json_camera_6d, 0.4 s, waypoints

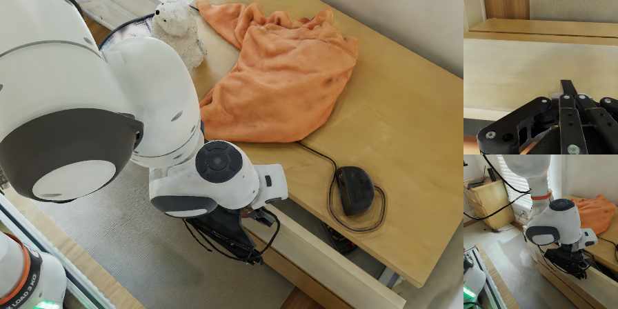R 50 130 1022, 21 35 91, -78 -50 37, 0. Camera 912, 0 -43 -90
{"arm": {"position": [0.050, 0.130, 1.022], "rotation": [-0.584, 0.793, -0.171, -0.784, -0.498, 0.371], "gripper": 0.000}}

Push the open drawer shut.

{"arm": {"position": [0.081, 0.099, 1.036], "rotation": [-0.576, 0.812, -0.097, -0.767, -0.495, 0.407], "gripper": 0.000}}
